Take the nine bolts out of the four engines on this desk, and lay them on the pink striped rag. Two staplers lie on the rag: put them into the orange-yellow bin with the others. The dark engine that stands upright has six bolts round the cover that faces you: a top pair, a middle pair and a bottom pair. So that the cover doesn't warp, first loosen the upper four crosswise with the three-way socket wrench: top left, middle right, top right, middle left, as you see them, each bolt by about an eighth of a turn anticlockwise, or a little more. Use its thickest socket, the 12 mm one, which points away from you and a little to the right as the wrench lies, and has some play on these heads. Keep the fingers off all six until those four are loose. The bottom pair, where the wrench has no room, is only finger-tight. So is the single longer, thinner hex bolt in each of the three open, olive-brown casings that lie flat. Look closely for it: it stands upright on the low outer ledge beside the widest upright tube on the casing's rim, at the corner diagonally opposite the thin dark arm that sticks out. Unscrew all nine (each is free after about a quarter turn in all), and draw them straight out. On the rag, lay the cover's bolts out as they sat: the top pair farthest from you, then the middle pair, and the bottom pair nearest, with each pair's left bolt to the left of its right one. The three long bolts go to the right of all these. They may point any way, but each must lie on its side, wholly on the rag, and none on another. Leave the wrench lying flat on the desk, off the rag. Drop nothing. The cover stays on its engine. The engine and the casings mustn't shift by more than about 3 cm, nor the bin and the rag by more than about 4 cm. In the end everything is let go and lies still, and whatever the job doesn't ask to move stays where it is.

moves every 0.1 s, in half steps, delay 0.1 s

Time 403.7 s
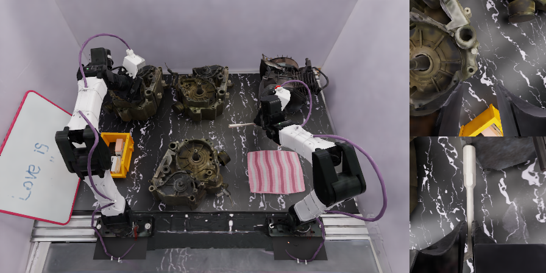C559 R558711403507557582593526473008 L435688411543574552577500436040

R500502507497500490493
R499500505497500490493
R496502505498498492493
R497502506498498492493
R497502506499498494493
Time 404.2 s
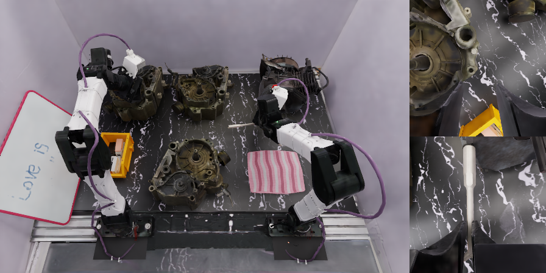C559 R558711403511558581594520473008 L435688411543574552577500436040

R496502505499498494493
R497502506499498491493
R497502506499498491493
R497502506499498494493
R497502506
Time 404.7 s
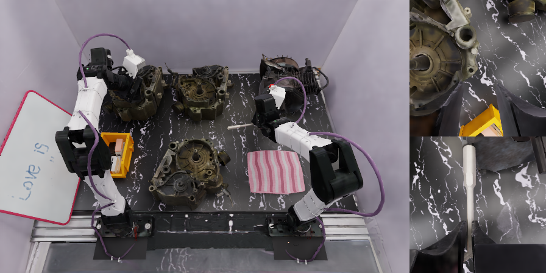C559 R558712403514558580595514473008 L435688411543574552577500436040

R497500506
R497500506
R497500506
R496500505
R496500505
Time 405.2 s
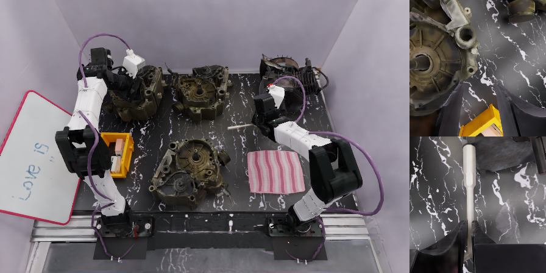C559 R558712403515559580596513473008 L435688411543574552577500436040

R496498505
R496498505
R496498505
R498496504
R498496504
R498494504
R498494504
R498494504
R498496504503500501493
R498494504502500499493
R498494504
R498494504502500496493
R498494504
R498494504501500495493
R498496504500500493493
R498494504500500493493
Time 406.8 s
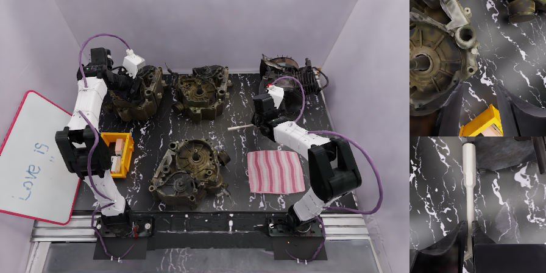C559 R557713403515559579596511473008 L435688411543574552577500436040

R498494504500500493493
R498494504501500495493
R498494504501500495493
R499494503501500495493
R499492503501500495493
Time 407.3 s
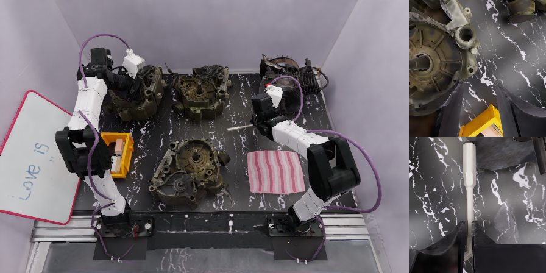C559 R557713403517559579596508473008 L435688411543574552577500436040

R499492503500500493493
R498492504500500493493
R498492504500500493493
R498492504503500494493
R499492503503500494493
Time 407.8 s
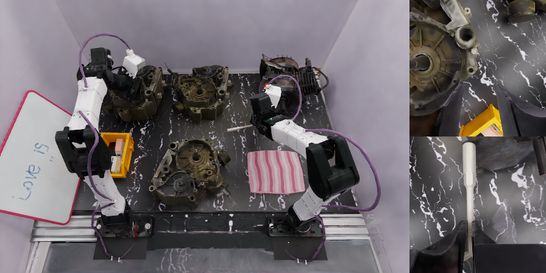C559 R557713403518560578596505473008 L435688411543574552577500436040

R498492504503500494493
R499492503503500494493
R500492504503502494493
R500492504
R500492504
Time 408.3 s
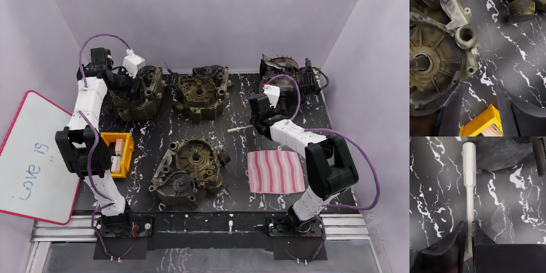C559 R557713403520559578596502474008 L435688411543574552577500436040

R500490504502500496493
R499492503
R499492503501500497493
R500492504
R500492504502502496493
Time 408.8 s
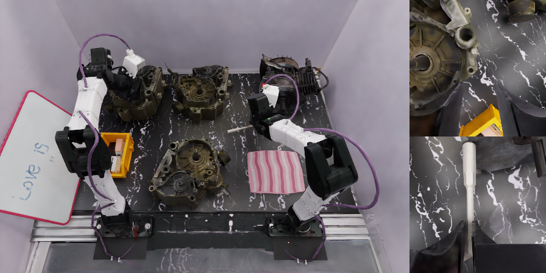C559 R558713403521559578597500474008 L435688411543574552577500436040

R500494504
R500494504502502496493
R500494504
R500494504502502496493
R499494503
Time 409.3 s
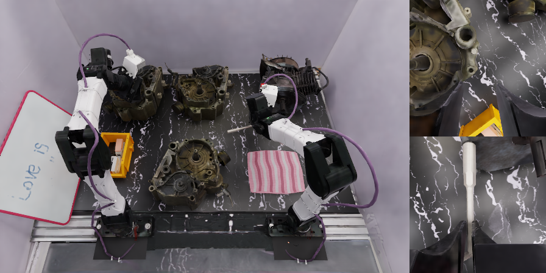C559 R557713403523559577596497474008 L435688411543574552577500436040

R499494503
R499494503
R500494504
R499494503
R500494504
R499494503
R499494503
R499494503
R499494503
R499494503
R499494503
R500494504
R501494502
R499496503501500497493
R499496503501500495493
R499496503500500493493
R502496503499500491493
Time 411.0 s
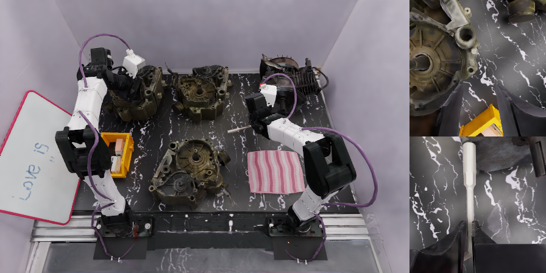C559 R557713403524559577596495473008 L435688411543574552577500436040

R502496503499500491493
R502496503499500491493
R502498503499500491493
R502498503499500491493
R502498503498500489493
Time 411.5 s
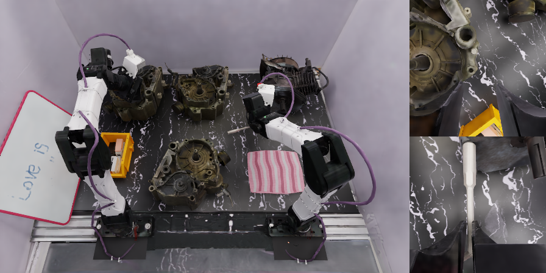C559 R557713403527559576596490474008 L435688411543574552577500436040

R502498503498500489493
R502498503498500489493
R502498503498500489493
R502498503498500489493
R502498503500500488493
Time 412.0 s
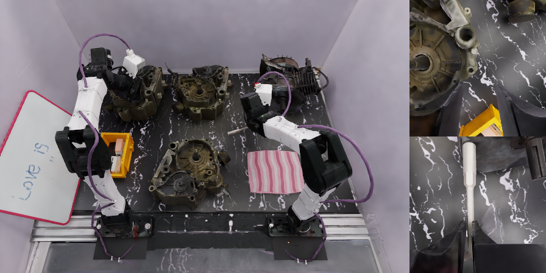C559 R557713403531558575595484474008 L435688411543574552577500436040

R502498503500500488493
R502498503499500487493
R502498503497500488493
R502498503497500488493
R502498503498500489493
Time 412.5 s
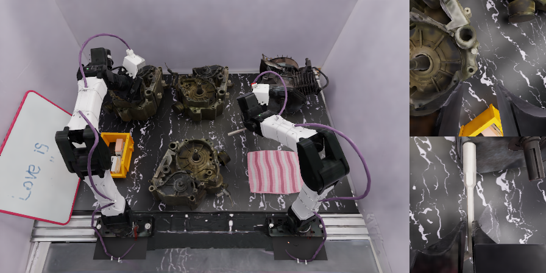C559 R557713403534557574594477474008 L435688411543574552577500436040

R502498503497500488493
R502498503497500488493
R502498503499500487493
R502498503499500487493
R502498503499500487493
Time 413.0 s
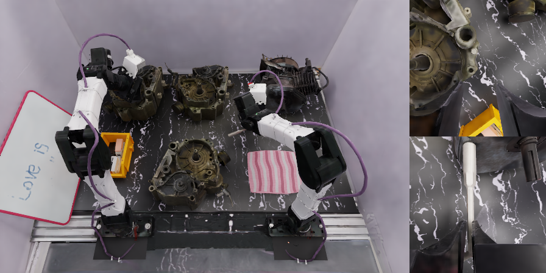C559 R557713403538556574592471474008 L435688411543574552577500436040

R504498502499500487493
R502498503497500488493
R502498503498500489493
R502498503498500492493
R504498502
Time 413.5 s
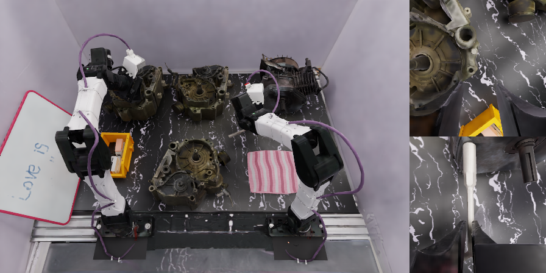C559 R557713403541555573590465475008 L435688411543574552577500436040

R502498503
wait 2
R501498502501498495493
R501500502499500491493
R502500503497500488493
R502500503498500485493
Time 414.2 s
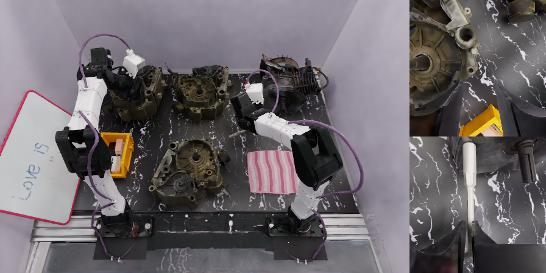C559 R557713403543554572589462475008 L435688411543574552577500436040

R504500502498500485493
R502500503496500486493
R502498503495500484493
R504498502494500482493
R504500502496500481493
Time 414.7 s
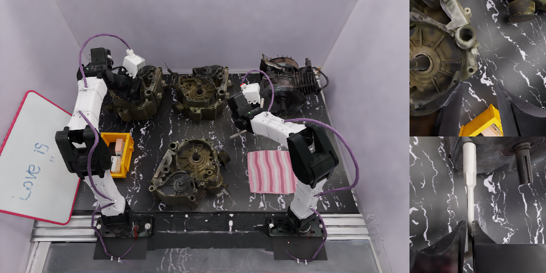C559 R557713403547552571586455476008 L435688411543574552577500436040

R504500502496500481493
R504500502495500480493
R504500502495500480493
R504500502495500480493
R504500502495500480493
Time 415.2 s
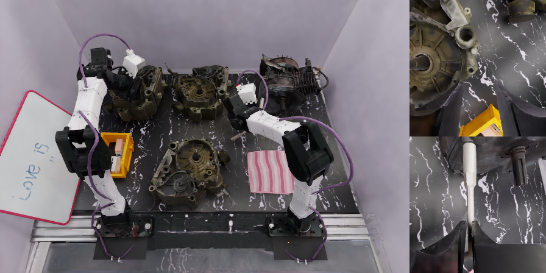C559 R557713403552549570581446478008 L435688411543574552577500436040

R504500502494500482493
R504500502494500482493
R503500501496500486493
R503500501496500486493
R503500501496500489493
